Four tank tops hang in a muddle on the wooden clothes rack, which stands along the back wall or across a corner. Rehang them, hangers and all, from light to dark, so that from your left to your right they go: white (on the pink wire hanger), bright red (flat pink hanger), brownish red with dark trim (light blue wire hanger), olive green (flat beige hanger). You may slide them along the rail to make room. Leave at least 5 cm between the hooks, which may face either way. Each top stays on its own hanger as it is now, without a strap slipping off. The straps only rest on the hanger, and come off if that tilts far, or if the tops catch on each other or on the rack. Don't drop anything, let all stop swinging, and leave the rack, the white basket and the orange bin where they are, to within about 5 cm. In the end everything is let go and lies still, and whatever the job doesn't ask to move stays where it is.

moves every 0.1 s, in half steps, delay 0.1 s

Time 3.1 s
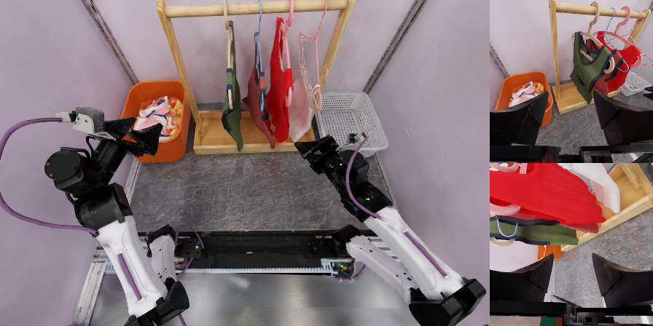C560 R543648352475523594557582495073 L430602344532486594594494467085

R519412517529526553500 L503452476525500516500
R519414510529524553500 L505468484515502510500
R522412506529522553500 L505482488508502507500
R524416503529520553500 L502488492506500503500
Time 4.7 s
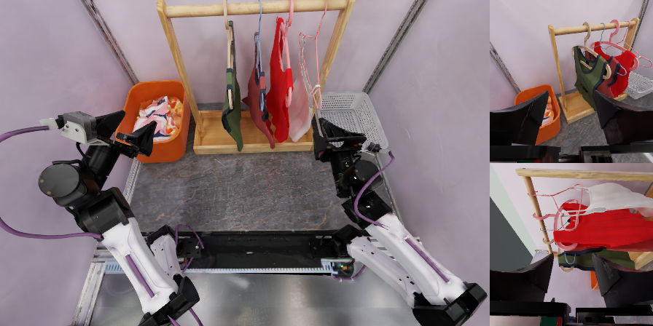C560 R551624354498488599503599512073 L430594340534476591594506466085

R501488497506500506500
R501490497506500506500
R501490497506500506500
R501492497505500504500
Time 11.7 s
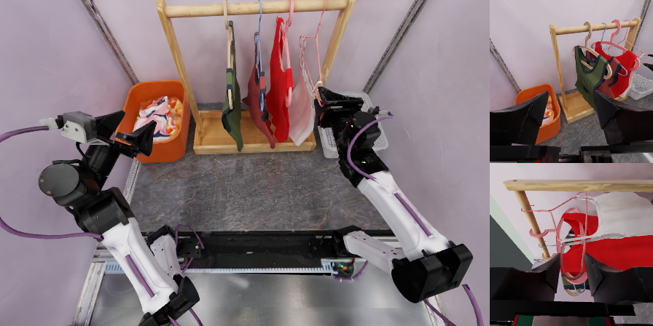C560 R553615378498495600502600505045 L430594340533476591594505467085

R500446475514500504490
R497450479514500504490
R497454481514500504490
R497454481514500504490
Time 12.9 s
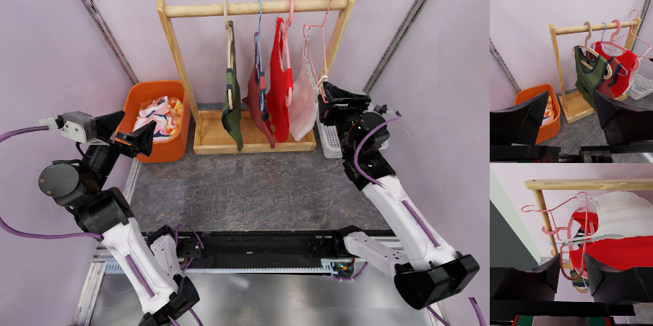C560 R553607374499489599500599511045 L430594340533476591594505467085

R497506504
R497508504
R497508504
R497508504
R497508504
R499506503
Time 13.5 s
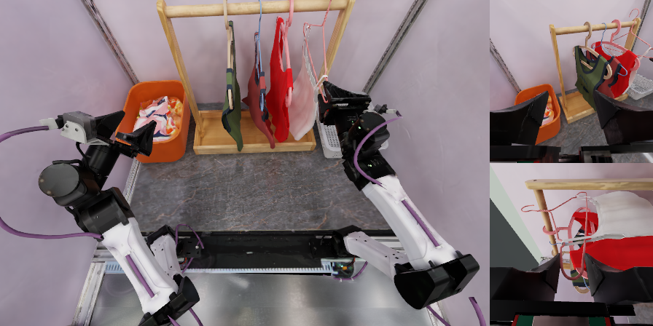C560 R553607374499489599500599511045 L430594340533476591594505467085

R501504502
R500504500
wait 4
R504500491
R507496480
R516486455
R526478426
R524482432
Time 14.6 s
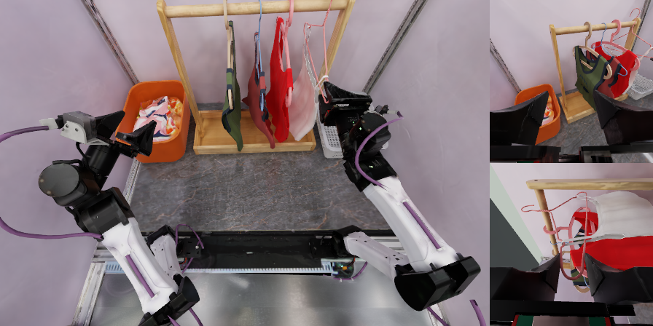C560 R554606372499488599499599512045 L430594340533476591594505467085

R524484427497498499490
R520494432492496498490
R516506438488496495490
R518496429489494497490
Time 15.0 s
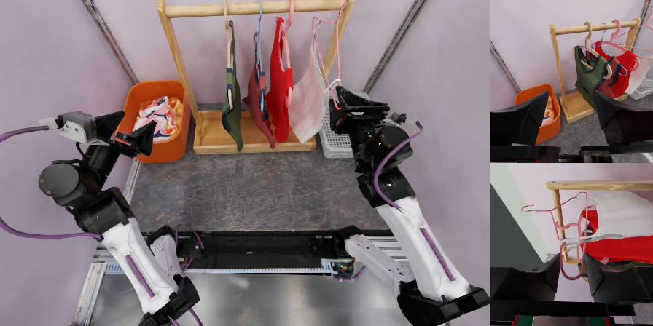C560 R557600360498485599499599515045 L430594340533476591594505467085

R517486420492494498490
R514486426493494499490
R514486422491494500490
R512492423490492499490
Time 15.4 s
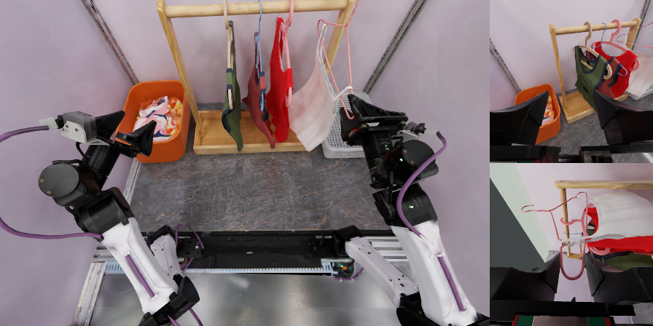C560 R560595348497484599499599516045 L430594340533476591594505467085

R509496429487492498490
R511502428487492498490
R511506425487494498490
R512510430487494498490
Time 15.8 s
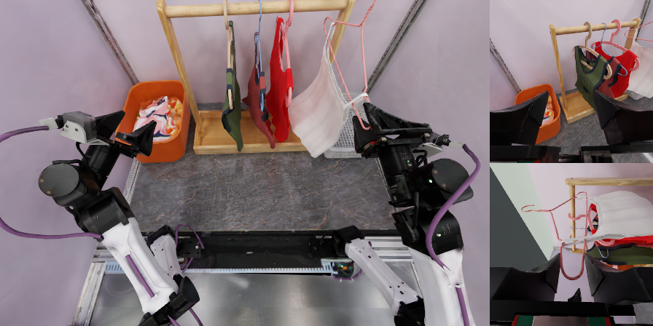C560 R563590335495483598498598517045 L430594340533476591594505467085

R512506423487494498490
R513506420487496498490
R510510426487494498490
R508516423487494498490
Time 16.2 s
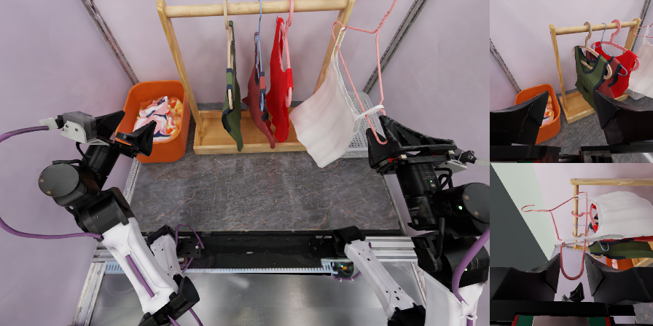C560 R566587323494482598498598517045 L430594340533476591594505467085

R509520422487494498490
R513522424486500499490
R507520416487492498490
R500520413487486498490
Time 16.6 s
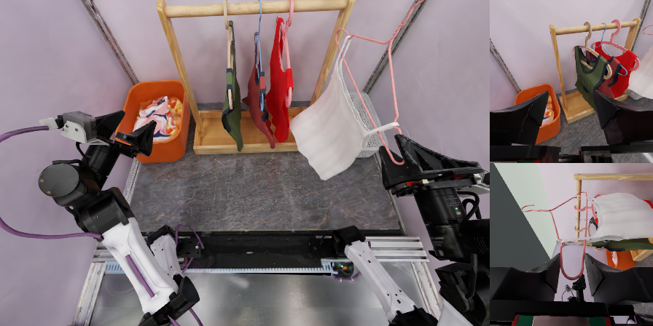C560 R568585310492482598498598518045 L430594340533476591594505467085

R493524417487482498490
R490528419485470497490
R486532421485460497490
R482534439485448497490
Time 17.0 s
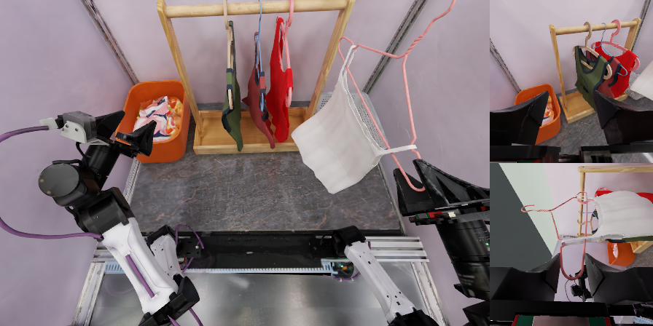C560 R569583296484481597497598518045 L430594340533476591594505467085

R480536456486446496490
R474536482488448495490
R470532499488450495490
R453530514490452494490
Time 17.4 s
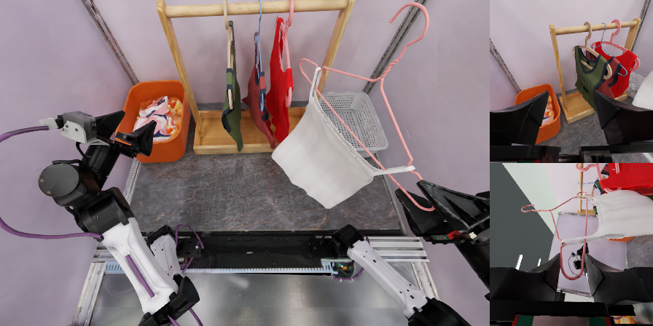C560 R566585289457484589493599515045 L430594340533476591594505467085

R439528527493452495490
R424520540496460497490
R415510545498466501490
R423500542502476504490
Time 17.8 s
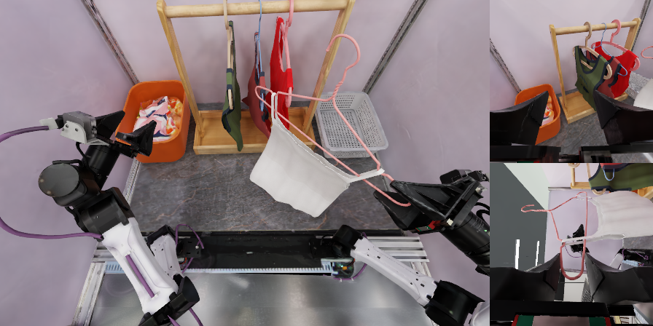C560 R558591292435490575493599508045 L430594340533476591594505467085

R420494549502484504490
R415494553502488504490
R410498561502494504490
R431498549
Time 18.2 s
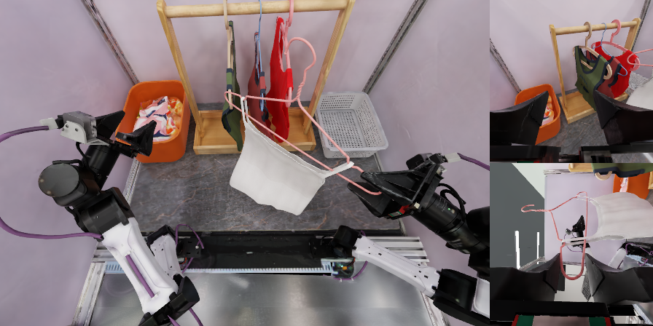C560 R547591297427489567492599507045 L430594340533476591594505467085

R433498548
R434496546503504505490
R423498551503504505490
R436504545503506501490
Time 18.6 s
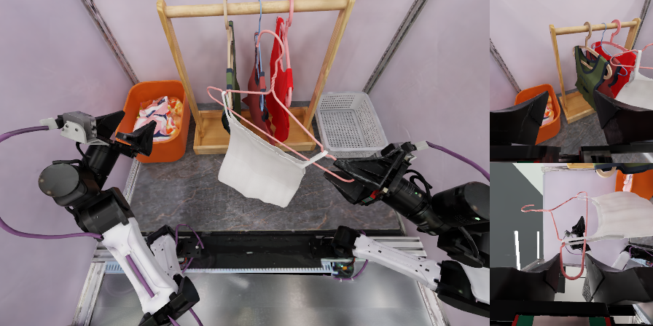C560 R537592303425489565490599506045 L430594340533476591594505467085

R436508554502516499490
R434508550504518500490
R423506547505518502490
R412510548504522500490
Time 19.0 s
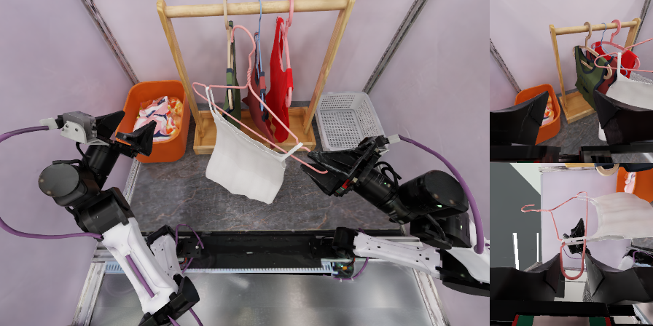C560 R526593308426489567491599506045 L430594340533476591594505467085

R412514551504528498490
R420512546503528501490
R428508544504532503490
R439506543504534503490
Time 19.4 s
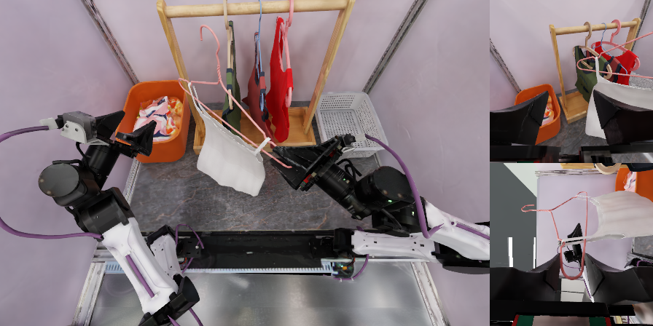C560 R510595314431490572493600507045 L430594340533476591594505467085

R445508537504534503490
R466504530503528501490
R476504527503526501490
R483504523502522499490
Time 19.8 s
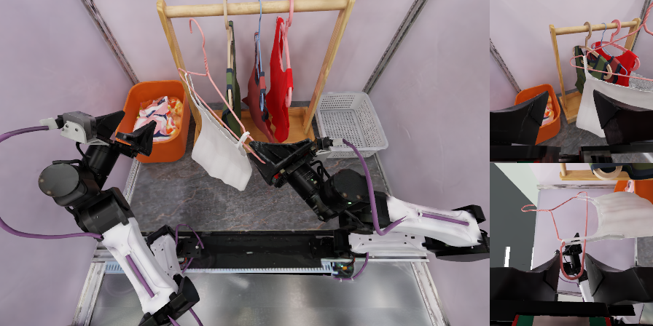C560 R500597318442490581493599508045 L430594340533476591594505467085

R481502520504520498490
R480504513503516496490
R483502511503514496490
R487498509503510496490
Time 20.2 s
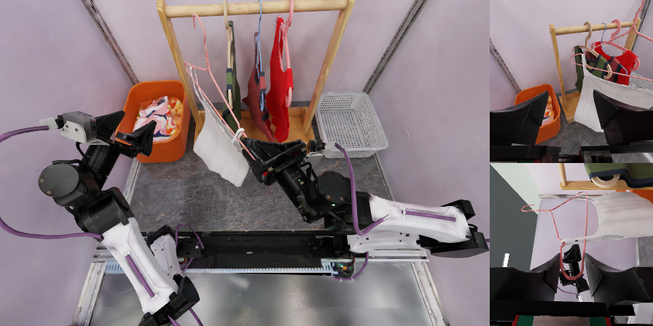C560 R496598321449489586493599509045 L430594340533476591594505467085

R489496509503510496490
R488496507503510496490
R485500506502508495490
R489502504502506495490
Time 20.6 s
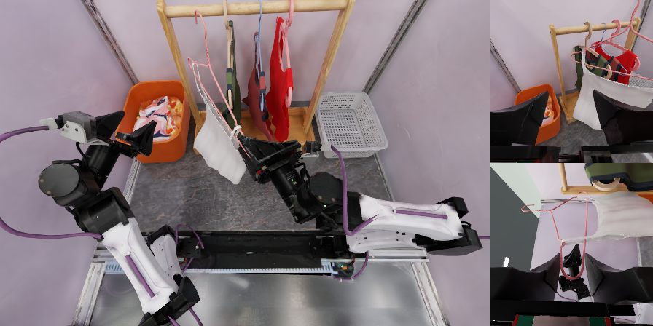C560 R495598322454488588492599510045 L430594340533476591594505467085

R494502501502504495490
R499502498502502495490
R499502498501500493490
R496504497502498492490
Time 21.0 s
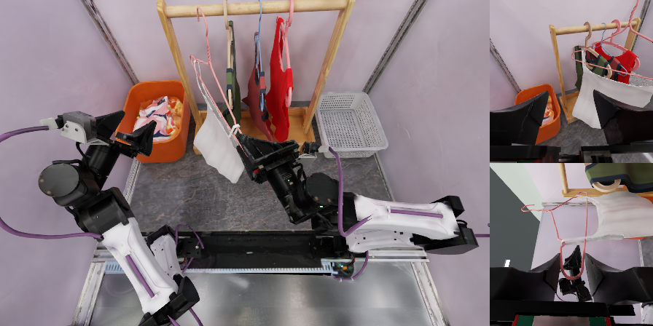C560 R494597323457488589491599510045 L430594340533476591594505467085

R495506498501498490490
R495508498501498490490
R495508498500498491490
R495510498501498493490
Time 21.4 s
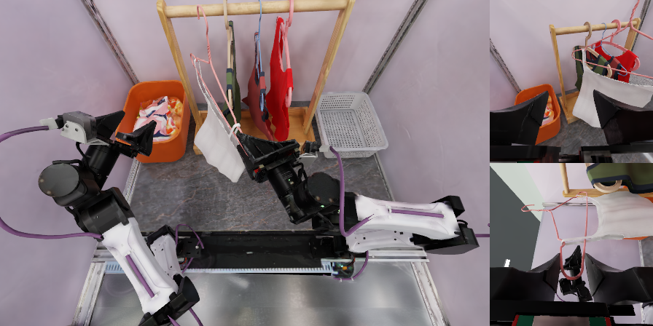C560 R494596323457487589492599510045 L430594340533476591594505467085

R495512498501498493490
R495510498
R495508498
R496504497
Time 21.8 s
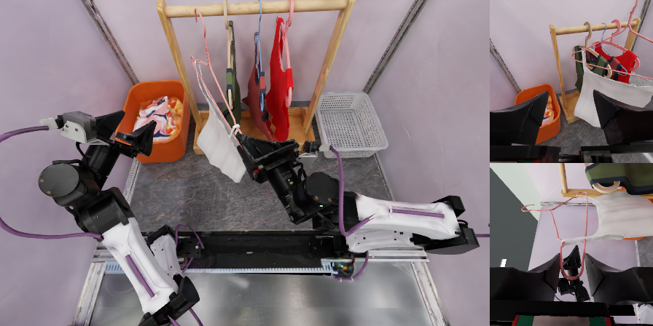C560 R494597323456488589495599510045 L430594340533476591594505467085

R497504499
hold
hold
hold
